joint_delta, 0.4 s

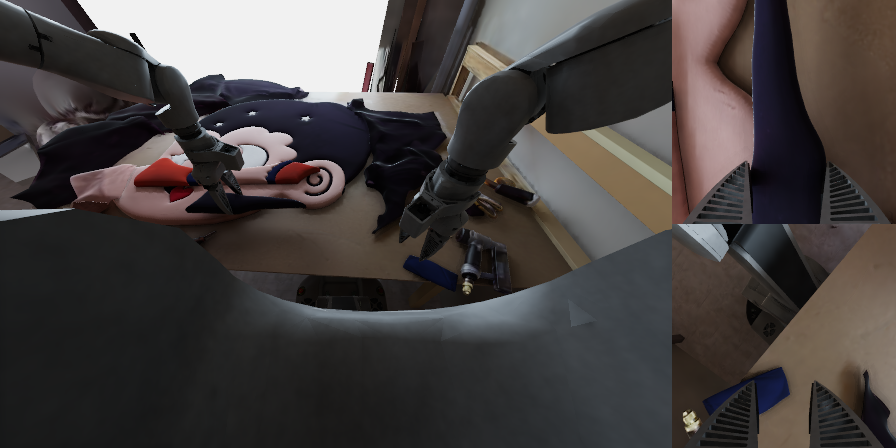R joints 47 -59 -142 -159 24 -49 52, 19 -169 124, 0 0 -100, 81 59 0, 55. L joints -45 58 157 -103 -29 19 -53, 224 373 77, 1 0 -100, -100 8 0, 76. Base. Head 0 54. Camera -227 27 557, 60 0 -80, 0 -100 0

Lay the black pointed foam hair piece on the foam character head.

R500500500500500500500501 L533520480592509469468459 B500500500
